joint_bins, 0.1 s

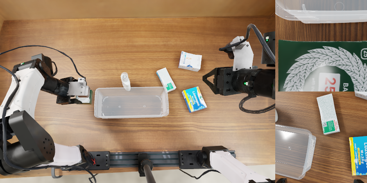R joints 3 72 97 -87 -15 -1, 243 -193 342, 44 28 -85, 18 -96 -22, 49. L joints 18 96 66 -69 22 111, 261 271 107, -2 -41 -91, -100 3 1, 53. Camera 61 30 788, 30 -1 -95, -1 -100 0

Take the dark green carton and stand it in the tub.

129 130 128 128 126 129 129 127 121 128 124 130 125 135
